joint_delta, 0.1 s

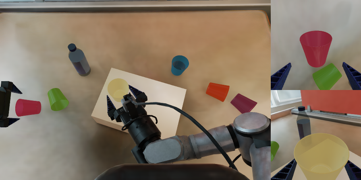R joints -60 -33 96 -110 38 69 16, 418 63 169, 85 49 -19, 50 -87 -1, 88. L joints -22 47 18 -77 48 94 14, 389 478 103, 20 -4 -98, 98 0 21, 103. Camera 147 3 850, 38 -1 -93, -2 -100 0

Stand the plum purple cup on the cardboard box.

R498486501468496513489501
